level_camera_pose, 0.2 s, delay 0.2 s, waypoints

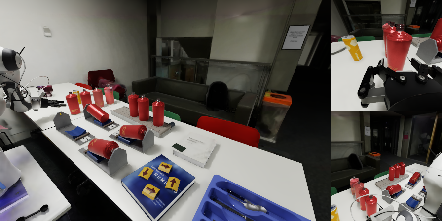R -856 461 1112, 68 28 67, 70 0 -71, 87. Camera 570, 1 41 91, 100 -2 0
R286615528568528567570500429087

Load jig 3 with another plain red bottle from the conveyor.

R289598506569531565569500427087
